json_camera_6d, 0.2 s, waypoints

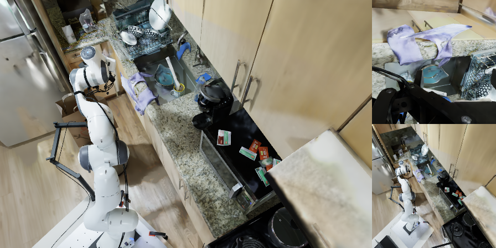R -445 -299 1639, 1 9 100, -56 -83 8, 88. Camera 1654, 2 -52 -85
{"arm": {"position": [-0.445, -0.299, 1.639], "rotation": [-0.830, 0.556, -0.041, -0.558, -0.826, 0.082], "gripper": 0.088}}

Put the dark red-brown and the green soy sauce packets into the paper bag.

{"arm": {"position": [-0.349, -0.276, 1.635], "rotation": [-0.738, 0.670, -0.081, -0.674, -0.729, 0.122], "gripper": 0.088}}
